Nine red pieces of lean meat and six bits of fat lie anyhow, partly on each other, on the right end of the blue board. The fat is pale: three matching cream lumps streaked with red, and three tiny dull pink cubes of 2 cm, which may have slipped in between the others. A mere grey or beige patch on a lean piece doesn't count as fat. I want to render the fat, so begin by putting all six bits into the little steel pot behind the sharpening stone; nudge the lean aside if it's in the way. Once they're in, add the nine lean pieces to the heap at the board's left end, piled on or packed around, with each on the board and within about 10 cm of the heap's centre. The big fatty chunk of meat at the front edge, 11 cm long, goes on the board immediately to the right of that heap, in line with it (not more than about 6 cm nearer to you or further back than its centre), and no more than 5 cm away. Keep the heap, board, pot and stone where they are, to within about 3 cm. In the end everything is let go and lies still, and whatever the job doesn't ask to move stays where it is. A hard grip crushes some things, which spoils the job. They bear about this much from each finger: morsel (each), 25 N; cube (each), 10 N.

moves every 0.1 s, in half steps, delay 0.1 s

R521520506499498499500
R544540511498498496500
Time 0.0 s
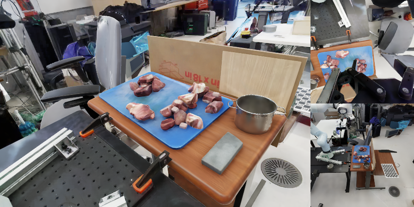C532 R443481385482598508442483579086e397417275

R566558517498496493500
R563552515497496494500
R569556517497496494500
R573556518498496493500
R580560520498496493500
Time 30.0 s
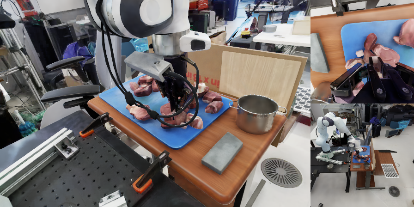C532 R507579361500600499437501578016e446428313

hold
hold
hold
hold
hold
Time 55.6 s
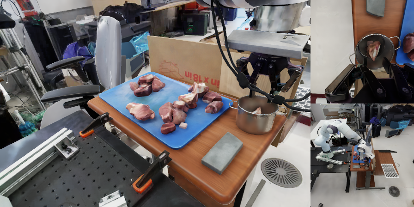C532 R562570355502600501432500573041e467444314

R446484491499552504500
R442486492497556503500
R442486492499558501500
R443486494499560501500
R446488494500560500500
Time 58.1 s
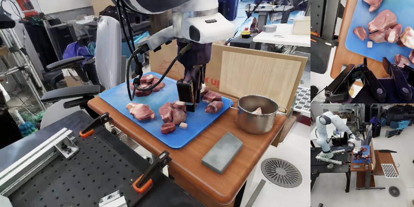C532 R517569351498600500544501590041e442425311

R484492494500508497500
R491492495500506497500
R496492496
R500492497
R500492497
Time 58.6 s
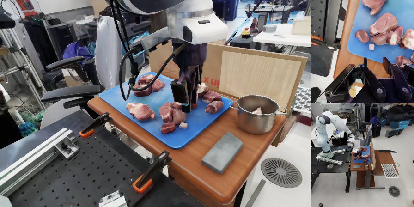C532 R515569351498600500547501588041e440424310

R500494497
R500494497
R499496499
hold
hold
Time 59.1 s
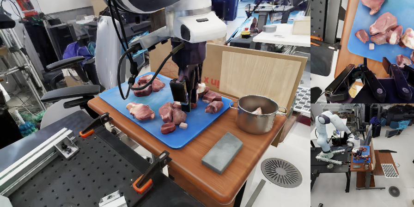C532 R515568351499600500548500588041e439423309

hold
hold
hold
R493518505500500500484
R485536510500502500484
R481556512500504500487
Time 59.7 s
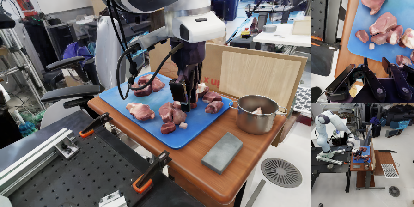C532 R514568350500600500548500588034e439424310

R481568515
R488564513499506501500
R495562512
R500554511
R503548511
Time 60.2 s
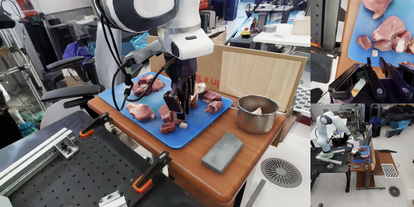C532 R511576351501600499549501587025e441426313

R505544513
R506540511
R508538512
R509538511
R509538511
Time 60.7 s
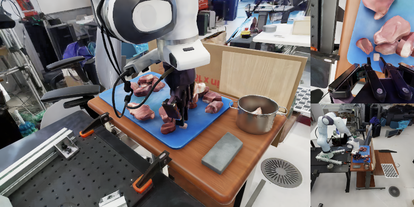C532 R510580351501600499550501586025e444428316

R512532511
R512528511
R513522509
R513518509
R512518511
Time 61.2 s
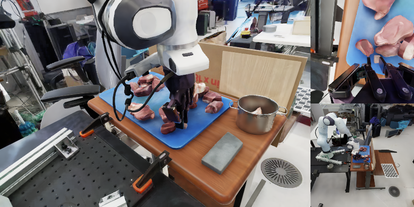C532 R510583351501600498551501586025e445429318

R510518510
R509516508
R507514504
R504508501
hold
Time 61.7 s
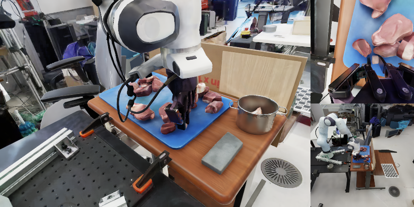C532 R511585352500600499551501586025e447431319

hold
R499496501
R497496500
R497496500
R497496500
R497496500
R497496500
R497496500
R497496500
R496496502501500499487
R496496502501500499487
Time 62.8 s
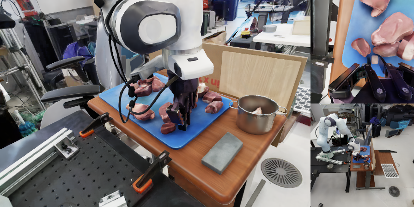C532 R512585352500600499550501586024e447431319

R496496502500500500490
R496496499
R497496497
R496496496
R496498496
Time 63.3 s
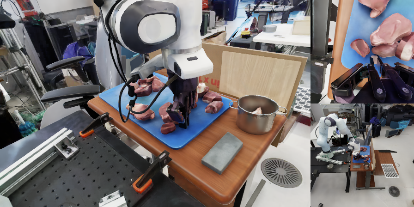C532 R512585353500600500550500586012e447431319

R496498496
hold
hold
hold
hold
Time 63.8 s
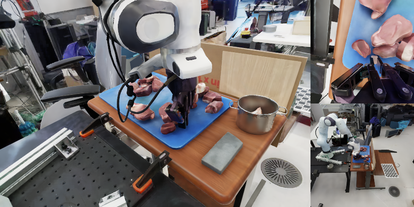C532 R511585353500600500550500586012e447431319

R501474499
R501448499500498500500
R507434501500484500500
R509430503499470501500
R518438501499456501500
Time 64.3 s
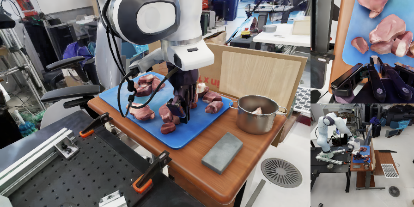C532 R512579353501600500548499588012e444429317

R528448499497450503500
R540458501497446503500
R550462502497446503500
R555466505497446503500
R557468509497444503500
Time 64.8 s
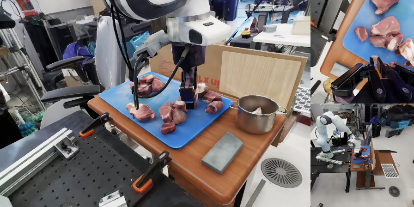C532 R517570354501600501520499598012e442425312

R556468511496444502500
R557468512496444502500
R560466512496444502500
R566464512496444502500
R588450516496444502500
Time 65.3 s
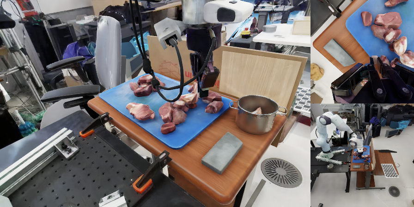C532 R526562356501600501487499599012e443425310

R608440521496446502500
R626432526496446502500
R634432529494446503500
R607458523494460503500
R579486518494474503500
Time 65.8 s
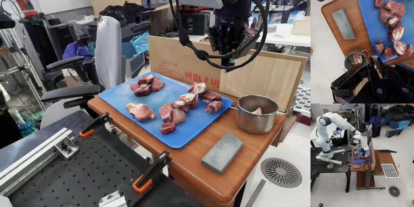C532 R542547360501600502457499590012e446427310

R549512512494486503500
R530522509494492503500
R521522506494494503500
R519518504494494503500
R518516501496496502500
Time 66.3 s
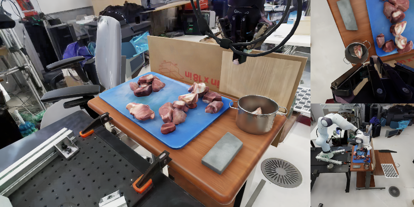C532 R547545361501600502451499587012e450429311

R518514501496496502500
R518514501
R513510501
R509506503
hold
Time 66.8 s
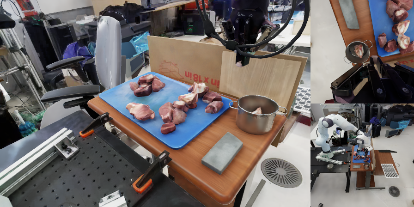C532 R550547361500600500450500586012e452431312

hold
R497496500
R496496499
R496498496
R496498496
R496498496
R496498496
R494498497
R494498497
R506506484500486500500
R516514471500470500500
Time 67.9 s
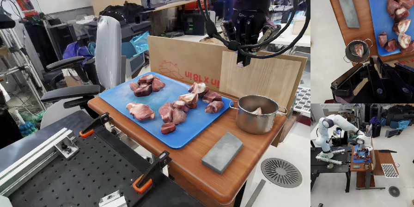C532 R550547362500600500449500586012e453432313

R525524461500460500500
R532534459500456500500
R535544465501454499500
R536552473501454499500
R539566479503456497500
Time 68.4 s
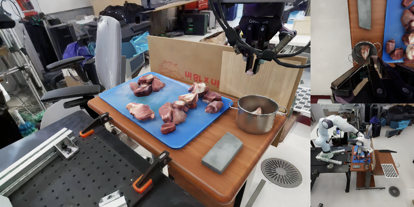C532 R553550353498600499429500571012e455432311

R543578483503460497500
R541592489503462494500
R538598494503466494500
R534582502503474494500
R530574509503482494500
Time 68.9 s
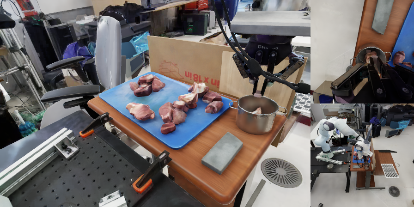C532 R556563348498600499415499552012e461437310

R527562512503490494500
R527554515503494494500
R525548515503498494500
R526542513503498494500
R525538512503498494500
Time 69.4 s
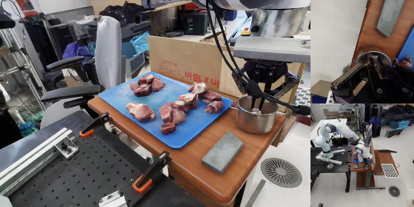C532 R556572348497600498412498547012e465441312

R525534512503498494500
R525532512503500494500
R525532512503500494500
R525532512503500494500
R525528512503500494500
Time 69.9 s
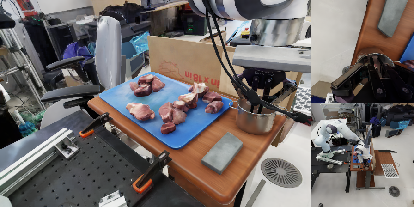C532 R556576348497600498411498546012e467443312

R523522510503500494500
R523518510504500493500
R523514510504500493500
R523512510503500494500
R522514509503500494500
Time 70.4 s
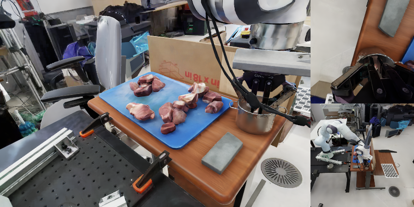C532 R557577348498600498411499546012e468444313

R517512508
R513510507
R507506504
R504502501
hold
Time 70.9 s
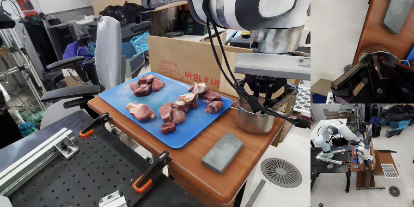C532 R559579349500600499411500546012e469446313

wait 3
R497498500
R497498500
R497498500
R496498499
R496498499
R496496499500500500511
R496496499500500500511
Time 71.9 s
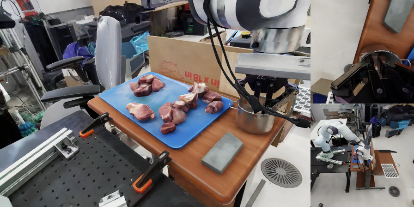C532 R560579349500600500411500546014e469446313

R496466499500500500508
R496438499
R493424502
R486420503
R469428515499502504500
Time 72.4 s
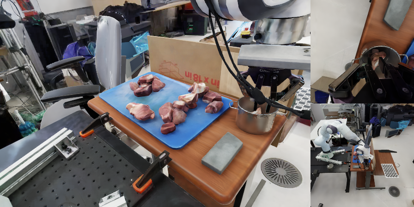C532 R561574350502600501411501546024e467444313

R457438526497504506500
R439452545497506506500
R427460558496506504500
R429470557496506504500
R424474558496508504500
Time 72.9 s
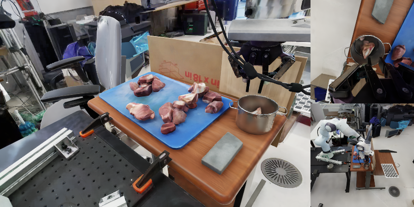C532 R556564358501600501412500547024e462439313

R424478558497508503500
R423480560496510502500
R441484538496508502500
R441484540496508502500
R441482543496508502500
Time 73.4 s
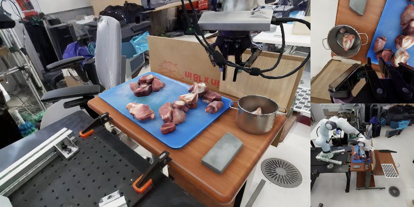C532 R546562372501600501413500549024e457436316

R437482548496508502500
R445484539496508502500
R447484533497508503500
R453486524497508503500
R458486519496508502500
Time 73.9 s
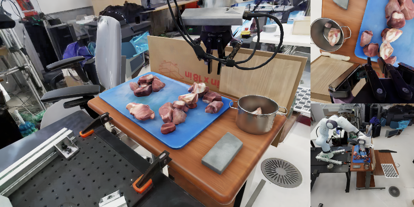C532 R538560382501600502414500550024e454435319

R461488516496506502500
R464488513494506503500
R468490508494506503500
R470490505494506503500
R473488505496506502500
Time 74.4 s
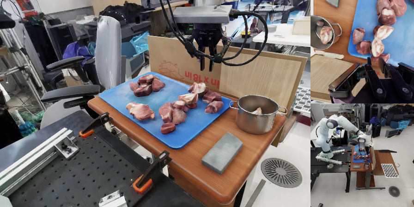C532 R534559386501600501414500552024e453435320

R475488504496504502500
R475488504496504502500
R477490501496504502500
R480490495496504502500
R483492492496504502500
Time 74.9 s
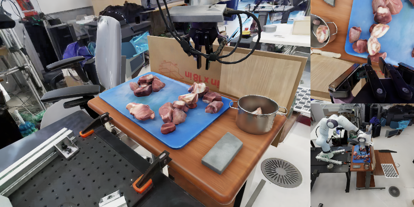C532 R532559389501600502415500552024e452435321

R485492489496504502500
R485492489496504502500
R485492489496504502500
R487492491497504503500
R490494493
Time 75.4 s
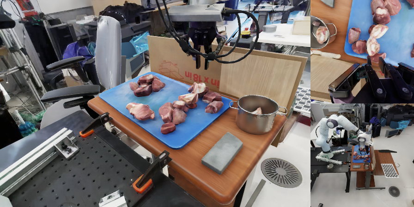C532 R531559389501600501415500553024e451434321

R494496495
R498498496
hold
hold
hold
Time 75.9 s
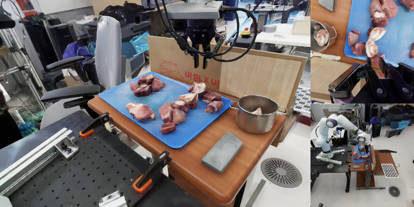C532 R530558388500600500416500554024e450433320

hold
hold
R500502503
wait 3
R497516497500500500540
R491528492500500500540
R490548488500500500540
R491562489501500499530
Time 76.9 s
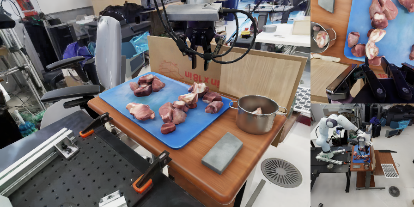C532 R529559386499600499416500554039e451433320

R498554496503500497522
R504556501503500497513
R509552508
R512550511
R512546511504500496500
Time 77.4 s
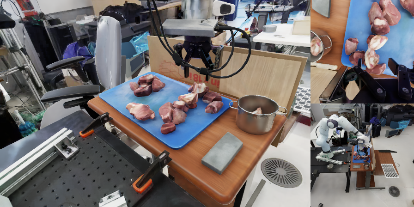C532 R526567384498600498416499554065e452435321

R513542512504500496500
R513536512504500496500
R515534511504500496500
R515532511504500496500
R515532511504500496500
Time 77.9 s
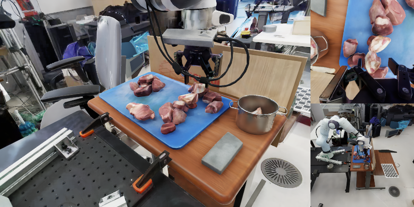C532 R526572384498600498416499554065e454437323

R513528512504500496500
R513522512504500496500
R513516512504500496500
R513514512504500496500
R513512512504500496500
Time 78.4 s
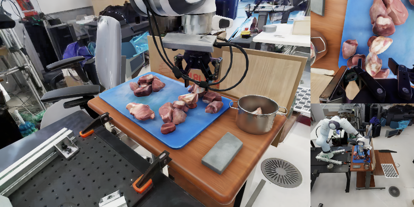C532 R526575384498600498416500554065e455439324

R510512510
R507510507
R506506505
R504500504
R503498503
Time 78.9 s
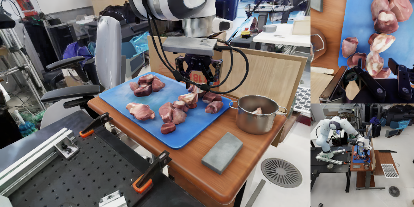C532 R527577385500600499416500554065e456440324

R501496501
hold
hold
R499500499500500500460
R499500499500500500460
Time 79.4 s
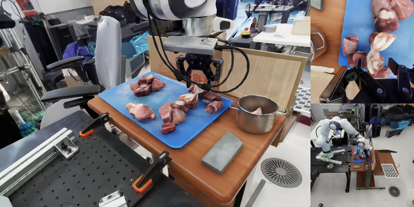C532 R528576385500600500416500554063e456440325

R499500499500500500460
R499502499500500500460
R499502499500500500460
R499502499500500500462
R499502499500500500464
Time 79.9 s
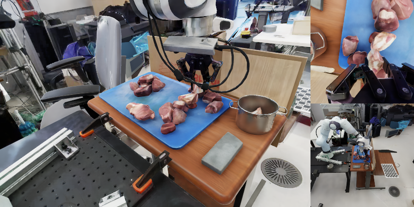C532 R528576386500600500416500554036e456440324

R499502499500500500464
R499502499500500500465
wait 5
R499470499
R499440499
R503424494
R507412487
R523402461
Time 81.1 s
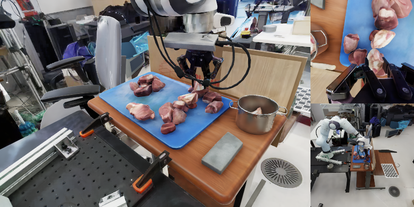C532 R529573386501600501416501554035e455438323

R541398438
R560390414
R574386402497498506490
R555408426497496506490
R531432452499496504490
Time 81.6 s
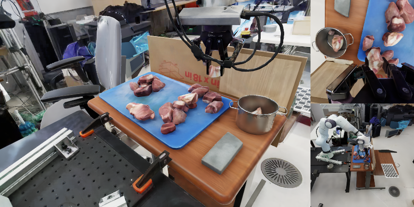C532 R540558375502600500417502555035e453433317

R505460483500496506490
R490476499500496506490
R486482503500496506490
R489482503500496506490
R489482503500496506490
R489482503499496504490
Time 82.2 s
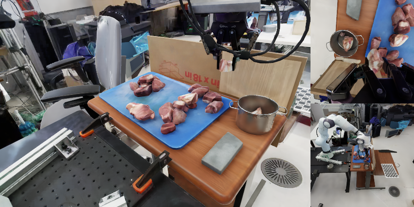C532 R543553370502600500416502555034e452432314

R492482503
R493484502
R497488500
R500494497
R501498496
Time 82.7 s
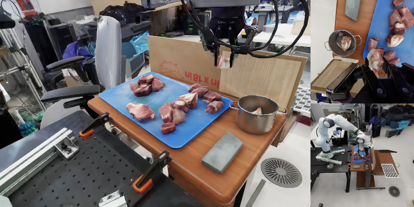C532 R542551371500600500416500554034e452431314

R501502496
R501504496
hold
hold
hold
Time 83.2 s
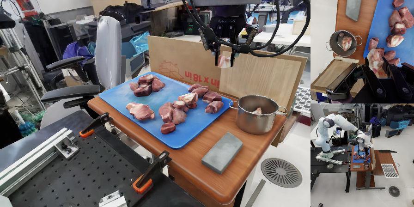C532 R542551371500600499416500554034e452431313

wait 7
R522508482500506500490
R542516460500512500490
R555520447500516500490
R566532441503518500490
R571540443503518500490
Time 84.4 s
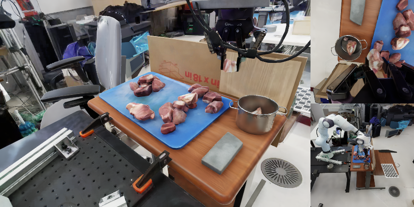C532 R545552364499600498418500558034e453432313

R569540455504516498490
R569550463503516497490
R568558468503516497490
R559568478503516497490
R550572484503516497490
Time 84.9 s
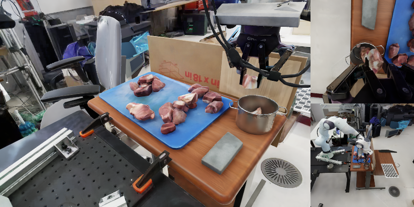C532 R555560353498600499425500567034e459436312

R539556496503514497490
R531552504503510497490
R526546510503508497490
R525542512501506496490
R522540512501506496490
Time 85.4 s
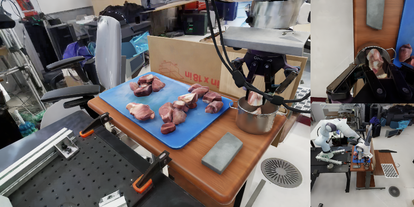C532 R557569351498600499428499569034e464441314

R520536511501506496490
R520532511503506497490
R519528512503506497490
R519526512504506496490
R519528512504506496490
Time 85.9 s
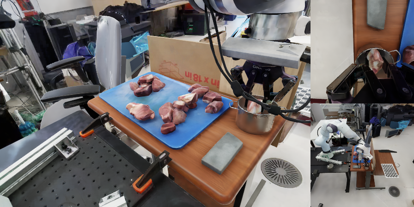C532 R557574351498600498428500570034e466443315

R517530511503504497490
R516528509
R516522509
R517514511503504497490
R517510511504504496490
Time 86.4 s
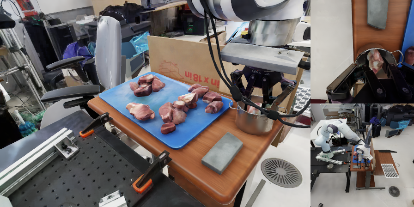C532 R557576351498600498429500570034e467444315

R515508511503504497490
R510506507
R506504503
R503500503
hold
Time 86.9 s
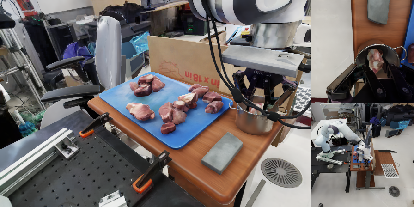C532 R560578352500600500430500571034e468446316

hold
hold
hold
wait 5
R497498497500500500514
R497496497500500500511
